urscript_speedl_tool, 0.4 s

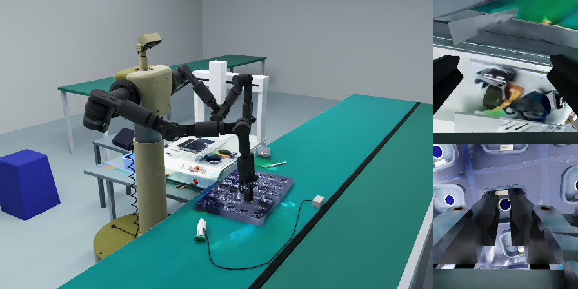R 142 815 1541, 10 99 -3, -57 4 -82, 10. L 174 741 2177, -1 100 1, -33 0 -94, 78. Camera 859, 0 34 94, 100 0 0

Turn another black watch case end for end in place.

speedl(in_tool([0.012, -0.006, -0.028, 0.01, 0.03, -1.01]), a=5) # right
rq_move(179) # right
speedl(in_tool([0.000, 0.000, 0.000, 0.00, 0.00, 0.00]), a=5) # left
rq_move(0) # left
